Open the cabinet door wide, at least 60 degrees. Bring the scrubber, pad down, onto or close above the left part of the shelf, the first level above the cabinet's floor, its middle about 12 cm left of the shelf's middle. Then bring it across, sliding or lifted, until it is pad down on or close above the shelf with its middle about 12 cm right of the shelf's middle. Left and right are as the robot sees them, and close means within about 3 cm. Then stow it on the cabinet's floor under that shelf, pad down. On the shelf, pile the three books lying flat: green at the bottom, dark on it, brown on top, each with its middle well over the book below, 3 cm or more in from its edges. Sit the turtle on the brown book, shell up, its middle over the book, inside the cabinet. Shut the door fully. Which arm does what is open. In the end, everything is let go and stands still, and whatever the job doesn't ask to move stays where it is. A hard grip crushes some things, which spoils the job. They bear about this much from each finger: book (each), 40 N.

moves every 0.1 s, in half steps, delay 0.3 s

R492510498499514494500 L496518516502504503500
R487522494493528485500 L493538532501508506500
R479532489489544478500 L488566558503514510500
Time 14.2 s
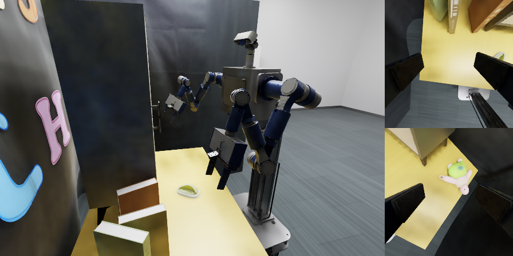C520 R445609585449584481427470561086e499597643 L516608398474596489465501593086e566599411

R474540488489556474500 L484586579504520511500
R472540484488558472500 L484598591505522513500
R472540484488558472500 L483602592505522516500
R474546483489558474500 L484604594505524516500
R473550481489558474500 L487604594507524515500
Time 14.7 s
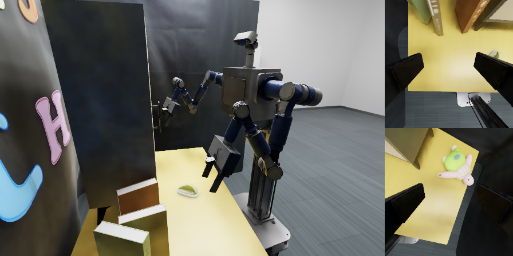C520 R440614585456589491447482583086e495598633 L512620409465593494474496596086e576607417

R471566478490560480495 L489596602504524519494
R468582475495562487495 L489586609503524524494
R466604471499562494491 L490576616500526528488
R464618468500564500492 L490568620498526532490
R466624467500564500489 L491564622499526533486
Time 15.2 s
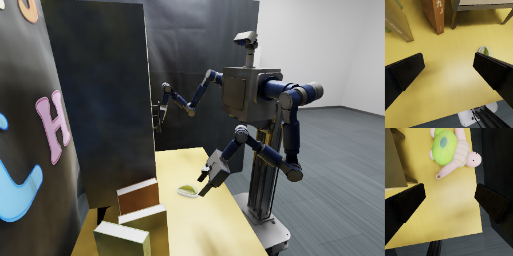C520 R431627581473596500498499600084e492599615 L505644435448585507496489599083e605616428

R467626464500564500491 L492564623499526533489
R471616466500558500491 L493560616498524532487
R472606468503554501493 L494556611499524529490
R480576475502540499494 L496542584499518522492
R489548481500524500500 L499528557499512514494
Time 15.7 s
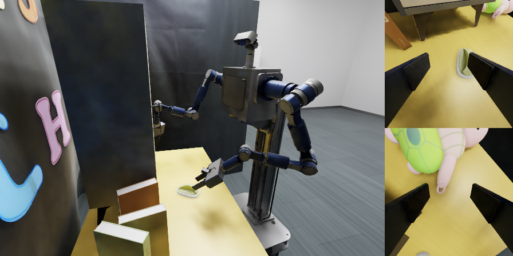C520 R420657574478597514556500583069e498601596 L500661465428566521522494597064e627614438

R495524491500512500500 L500514528500506507500
R504508495 L505508509
R504502495 L507504503
R503504498 L505504504
R505504497 L507504503
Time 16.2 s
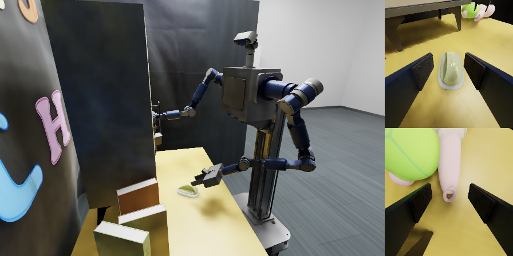C520 R415675570483596522579500561061e492593585 L498670483420552530536500593050e629614445

R505502497 L507504503
L504502502
hold
hold
hold
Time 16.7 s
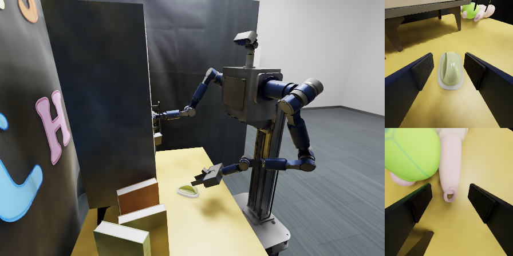C520 R415675569483596522579500561061e491592585 L498670484420552531536500593050e628614445

R499520503 L491518505
R497538507 L482534509500502500500
R494548506 L473542514
R492554507 L469546514500504500500
R494548506 L472540515
R496540505 L474536511
R497520502500502500460 L485518507500502500460
R498504501500502500460 L496502500500502500460
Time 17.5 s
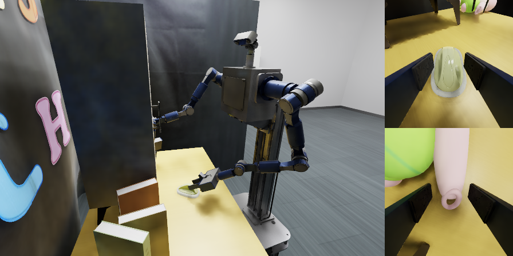C520 R415686570484596521579500562061e488589584 L493680487422553532538500592050e622615447

R497498499500500500462 L499498498500500500472
R498500501500498500473 L500500500500500500481
R497498499500500500476 L500500500500500500481
R500500500500500500476 L500500500500500500481
R500500500500500500476e505508501
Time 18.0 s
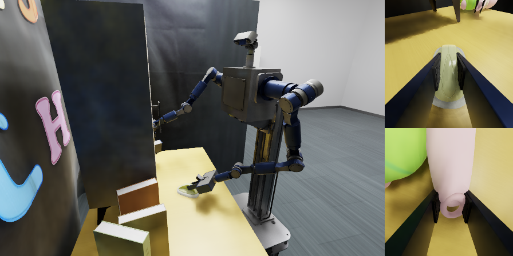C520 R414690570484596521579500561025e485586584 L491683488422553533539500592020e617616447

R501480502 L501488497
R504462502500496500490 L500474493
R519466516500484500490 L501470490
R532474530500474500490 L503470489
R555490549500460500490 L506464478502498499490
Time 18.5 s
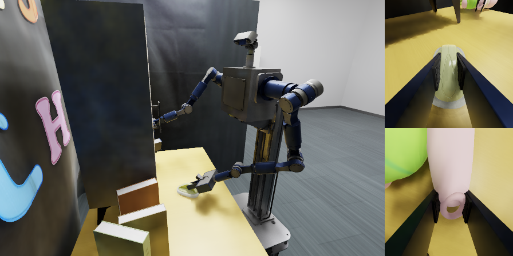C520 R413686572484596522579500561025e488589586 L490681488422553533539501592020e618616446

R565500561500448500490 L507460468
R577508570502442499490e585564626 L508460463502498499490
R575502574500440500490e578542638 L508460458
R573502575500438500490 L509464448502496499490
R572502573501440502490 L511468437503494498490
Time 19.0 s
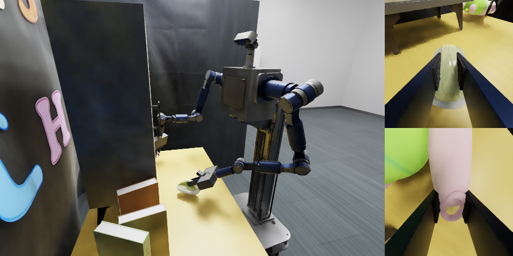C520 R426682581477596514552500585024e507607602 L491672482421552533538500592020e621616439

R573502559503440501490 L511468433503496498490
R569502545502440499490 L512468435502496499490
R564500522500438500490 L512468435502496499490
R561500508501440502490 L512466435502496499490
R559500486500440500490 L513464436
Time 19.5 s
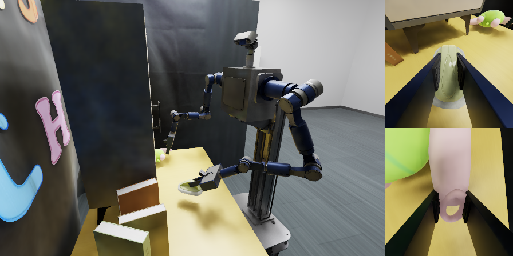C520 R445682596474596499496500600024e525611636 L494662467421553531535497594019e625613425

R556500473500438500490 L516460441500498500490
R553500464501438502490 L517456443
R553500459501438502490 L519454447497498499490
R549500450500438500490 L519454449
R543500444500438500490 L521454453497500502490
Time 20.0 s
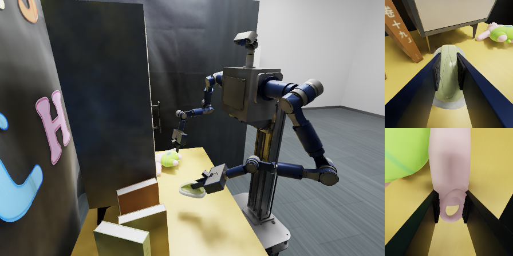C520 R460682594478596486446500584023e529604654 L497653452420552529532496595019e629608411

R532498432501438502490 L521452453
R525500425501440502490 L520452455497500502490
R514500410498440501490 L516462465
R505502399498440501490 L513474476
R499502389498440501490 L511478479497500499490
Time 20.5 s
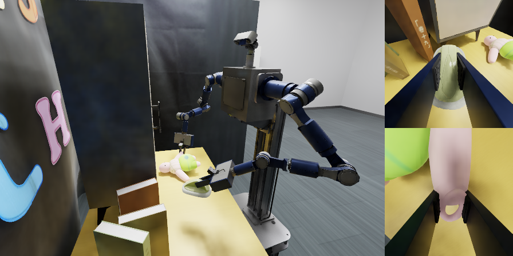C520 R474683578491597477406499534023e522601654 L502639437419552527531498595019e635598397

R497500385498438501490 L509480480
R496500384499438503490 L505488490
R497500383501440502490e450500374
R497500383500440500490
R497500383497438499490
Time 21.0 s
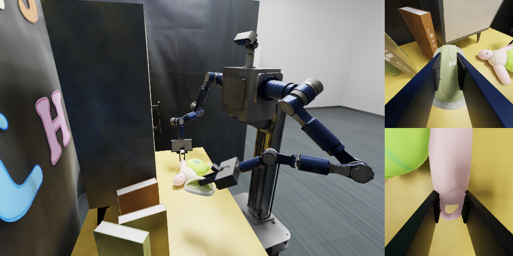C520 R477684551505597475403499477023e508604632 L505632431419552526531500595019e638592391

R498504403498450501490
R499508424500464500490
R497520460500482500490 Le497492490
R498524485 Le497492490
R499516498
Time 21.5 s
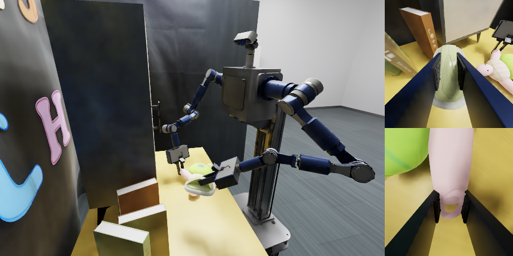C520 R477686524517597481427500431022e497601603 L505632431419552526531500595019e638591390

R498504501
hold
hold
R497500499500500500539
R499500498500500500539
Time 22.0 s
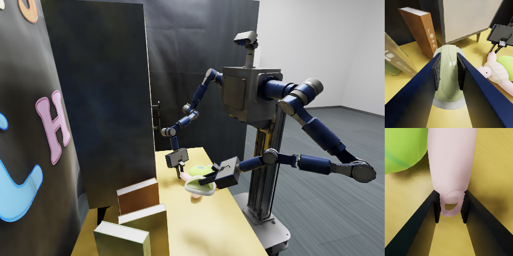C520 R477689520518597482431499428022e496599596 L505632431419553526531500595020e638590389

R500500500500500500524
hold
hold
hold
R495476503
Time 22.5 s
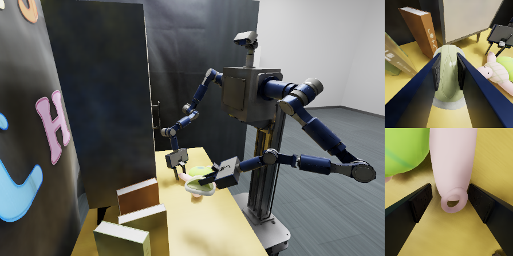C520 R477690521518597482431500428060e496599596 L505632431419553526531500595020e637590389

R489452509
R488418507499504498500
R489394504497508495500
R495376487492520491500
R502370473489530486500
R507368465485530483500
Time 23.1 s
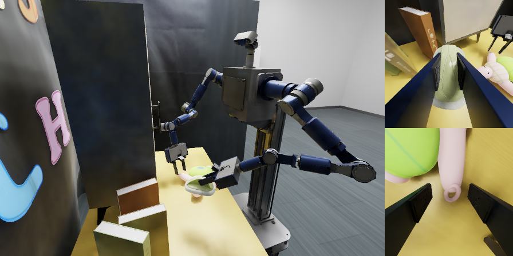C520 R476680521519597482430500428060e494598598 L505632431419553526531500595020e637590389

R507368465485532483500
R507368465487532482500
R508366463487532482500
R507366461488534484500e498490462
R509366460486534485500e500488453
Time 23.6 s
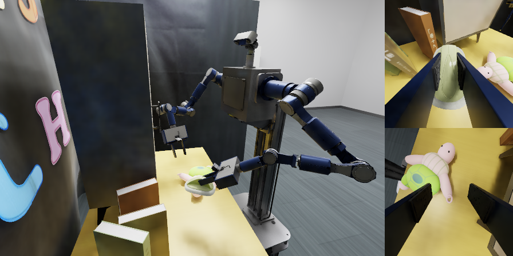C520 R477645514525591467414504448060e490595600 L505632431419553526531500595020e637590389

R506370452489538493500
R503374447492542498500
R501374439493546504500
R500376434496548509500
R502376433497548511500
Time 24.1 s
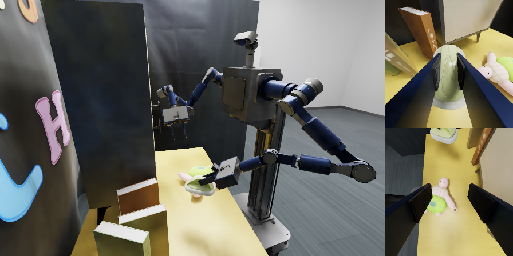C520 R478607503520583447402513484060e488590589 L505632431419553526531500595020e637590389

R502376433497550511500
R502376433496550509500
R502374433496550509500
R498378431496552512500
R497384429493552516500
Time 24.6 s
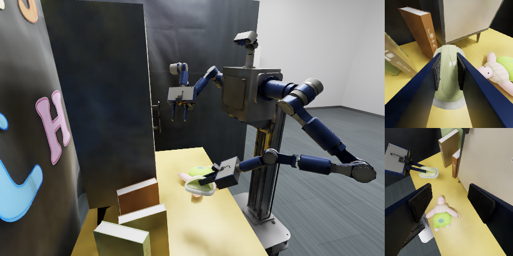C520 R478575486487581443405506530060e489573566 L505632431419553526531500595020e637590389

R487418428486552523495
R478448429480550528495
R480474447483538522494
R485484463485526518500
R491494482493512511500
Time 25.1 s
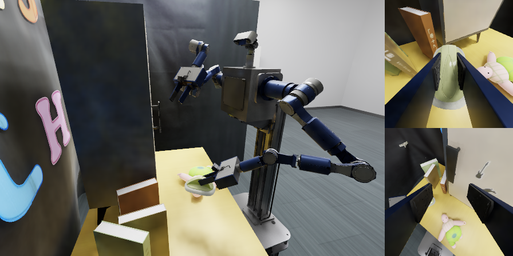C520 R476548469454573450427501568058e497549547 L505632431419553526531500595020e637590389

R499498494
hold
hold
R489510493 L499500498500500500505
R478520487498498501500
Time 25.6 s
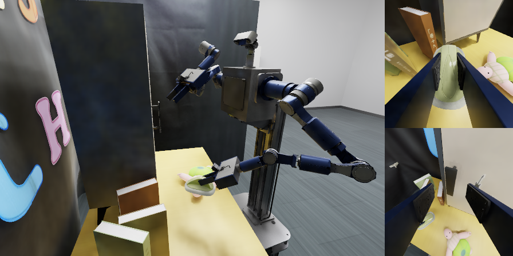C520 R473545461435561455443500582053e503547544 L505632431419553526531500595020e637590389

R470530481498496504500
R462538476498496504500
R460540475498496504500
R461538477496496505500
R468532482498496504500
R475526485499498503500
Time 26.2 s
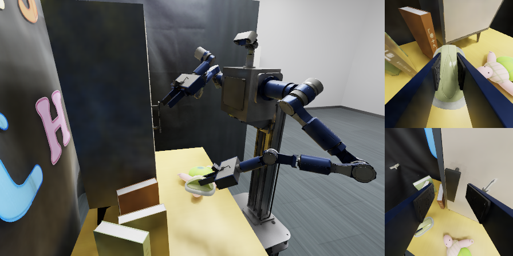C520 R467550456434558452441500581053e501550546 L505632431419553526531500595020e637590389

R488514491498500501495
R496504498500500500495
R500500500500500500489
R500500500500500500489
R500500500500500500489
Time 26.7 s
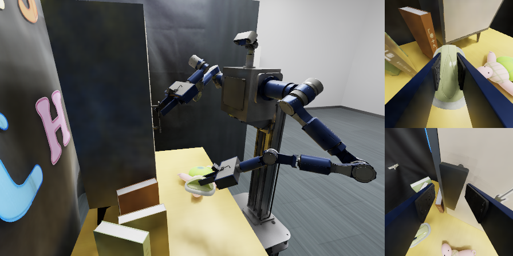C520 R460557452434555449439500579050e499555548 L505632431419553526531500595020e637590389

R500500500500500500489
R500500500500500500489
R500500500500500500489
R500500500500500500489
R500500500500500500495
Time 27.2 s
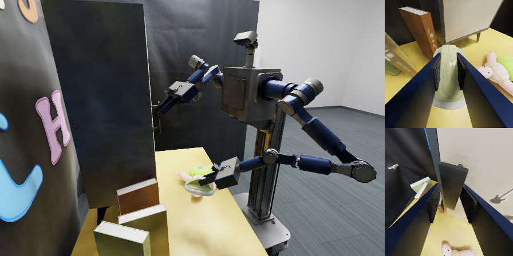C520 R459557452434555450439500579031e499555548 L505632431419553526531500595020e637590389

R500500500500500500495
R524500509500490500495
R545500517500482500505
R572500534500472500500
R592502548500464500500
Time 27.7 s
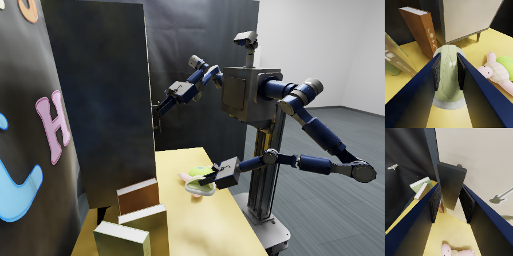C520 R459557452434555450439500580029e499555548 L505632431419553526531500595020e637590389

R596502559500460500500
R593502566500460500500 Le497492490
R586502574500460500500 Le497492490
R582502579500460500500
R575502586500460500500
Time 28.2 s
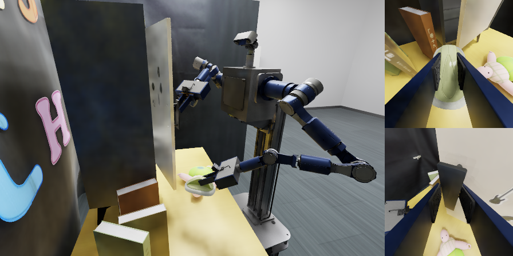C520 R481557464453555432418500557029e493567558 L505632431419553526531500595020e637590389

R568504590500460500500
R562504596500458500500
R555502600500458500500
R548504604501460502500 L487482517
R540504606501460502500 L473466533
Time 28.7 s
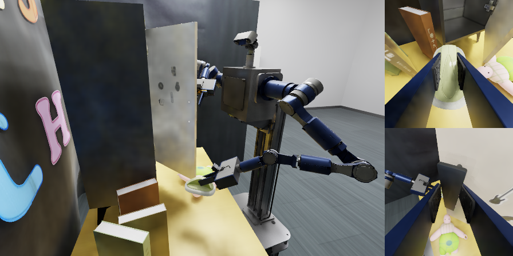C520 R501557486481555419403500523029e489576569 L505632431419553526531500595020e636590388

R531502610500460500500 L454440551
R525502611502460499500 L441424565499496503500
R514504613503458501500 L435416571
R508504614501458502500 L435416571501496502500e362554550
R500504617500458500500 L437414570
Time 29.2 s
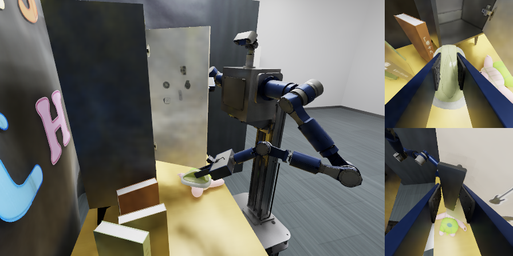C520 R512557513512555417401500486029e484582581 L499624439420554526531500595020e626596391

R491504617501458502500e480506572 L437414570
R481504616501460502500e481502570 L435414571499496503500
R476502612500460500500 L437416570e359504608
R477504586500468500500 L451430558e399500600
R483504561501476502500 L464448545
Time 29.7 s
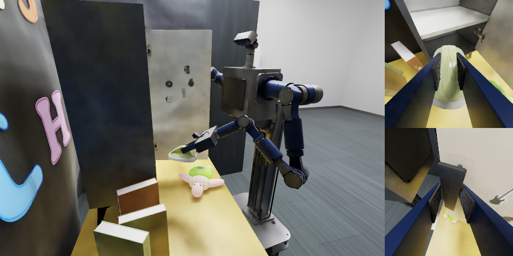C520 R513557540539555426411500454029e479584596 L485605456419553524528500596020e594608404

R492504533501488502500e492496537 L482476520
R497502511e497500530 L494492506e491500517
R500502504 Le502504511
R502504503
R502504503
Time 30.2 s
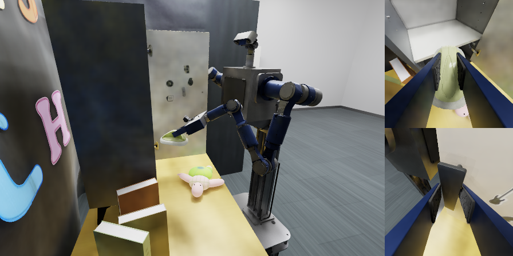C520 R508557559555555437425500434029e476583606 L474590469418552522527500596020e569607423

R502504503
R502504503
R501502502
R501502502 L477502500500494500500
R502504503 L452506501500488500500
R502504503 L419508502500482500500e468492559
R500504504 L396510502500478500500e459486571
R500504504 L387508502503478501500
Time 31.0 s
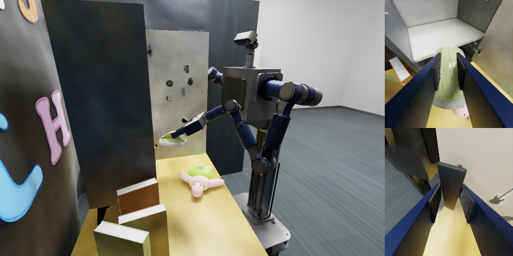C520 R508557559555555437425500434029e476583608 L472591469418553521525500597020e569607424

R502504503 L386508501501478502500
R502504503 L390508491500472500500
R502504503 L395508481500468500500e448454561
R502504503 L408506467499464503500e452454557
R502504503 L420506457499460503500
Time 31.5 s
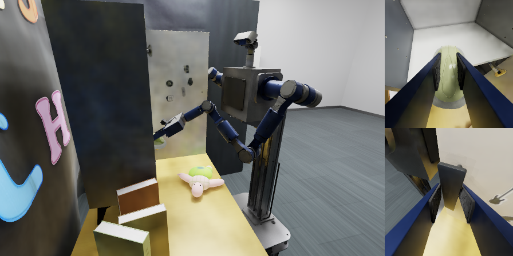C520 R508557559555555437425500434029e476583608 L443595468415553503503500600020e556600440

R502504503 L428504450500458500500
R500504504 L431502448500458500500
R500504504 L446498460498466501500
R502502503 L459496471498476501500
R502504503 L477496486498488501500
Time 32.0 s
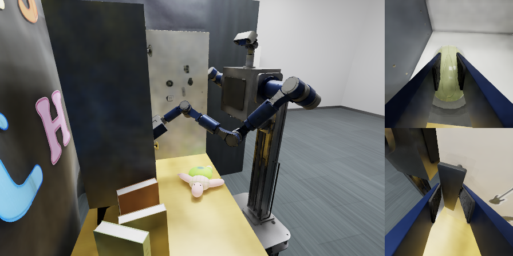C520 R508557559555555437425500434029e476583608 L422599459419553476471499596020e544588452

R502504503 L493494497
R502504503 L493498520500508500500
R502504503 L490500541500516500500
R502504503 L487500564500524500500
R500504504 L483500577500530500500
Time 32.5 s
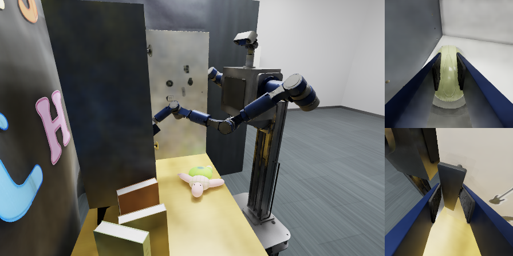C520 R508557559555555437425500434029e476583608 L414599452425553460453500588020e536575457

R500504504 L480500584500532500500
R502502503 L480500584502532499500
R502502503 L481500586502532499500
R502504503 L481500586501532502500
R502504503 L480500587501532502500
